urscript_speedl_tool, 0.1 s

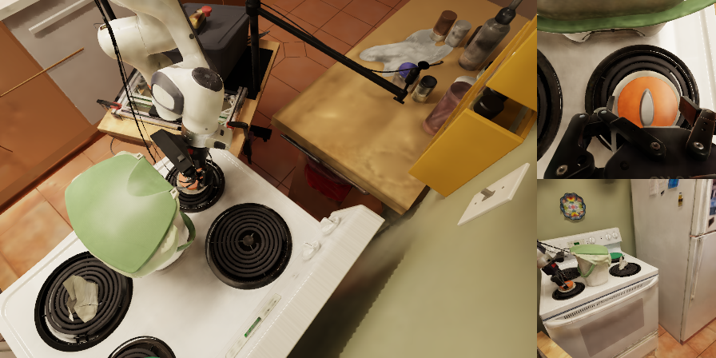R -229 784 394, -30 92 -26, -66 0 75, 88. Camera 826, 1 89 45, 100 -1 0

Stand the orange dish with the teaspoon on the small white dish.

speedl(in_tool([0.000, 0.003, -0.031, 0.00, 0.00, 0.00]), a=5)
rq_move(0)
